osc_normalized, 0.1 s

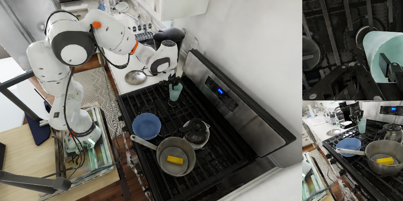R 574 20 146, 13 -2 -99, 97 -19 13, 32. Camera 183 -535 867, 26 57 -78, 91 -41 0

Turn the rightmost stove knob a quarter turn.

[-0.002, 0.000, 0.015, 0.000, 0.000, 0.000, 0.21]
